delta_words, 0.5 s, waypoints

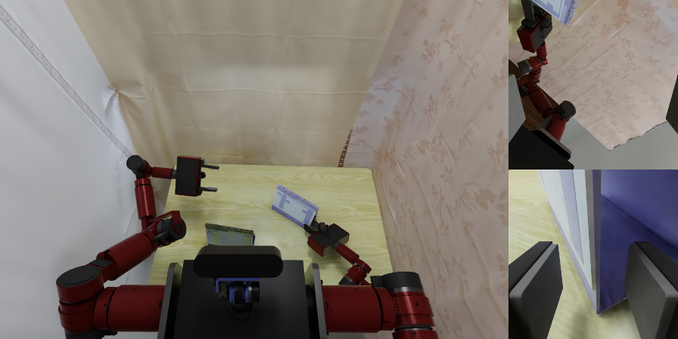R 227 1181 466, -56 41 72, 83 25 50, 34. L -167 957 572, 99 6 -10, 11 -67 73, 77. Camera 1229, -1 84 54, 100 1 0

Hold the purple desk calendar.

R left 5 down 1 away 6 tipaway 0 close 34 L right 0 tipaway 0 open 1
